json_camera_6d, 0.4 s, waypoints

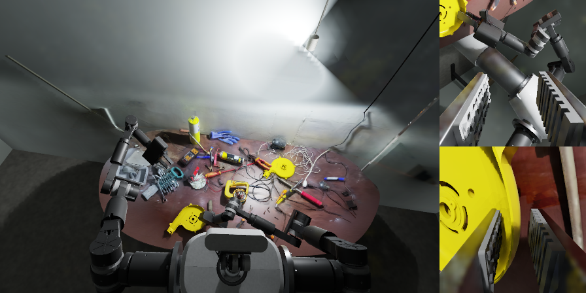R -81 439 1391, -44 37 82, 85 48 24, 19. L -269 95 1276, 72 69 -7, 61 -67 -42, 32. Camera 1439, 2 -55 -83
{"right": {"position": [-0.081, 0.439, 1.391], "rotation": [0.302, -0.795, 0.525, 0.845, 0.478, 0.238], "gripper": 0.019}, "left": {"position": [-0.269, 0.095, 1.276], "rotation": [0.340, -0.261, 0.904, 0.606, -0.674, -0.423], "gripper": 0.032}}

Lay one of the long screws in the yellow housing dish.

{"right": {"position": [-0.066, 0.425, 1.359], "rotation": [0.303, -0.795, 0.527, 0.845, 0.479, 0.237], "gripper": 0.018}, "left": {"position": [-0.269, 0.095, 1.276], "rotation": [0.339, -0.261, 0.904, 0.606, -0.674, -0.422], "gripper": 0.031}}
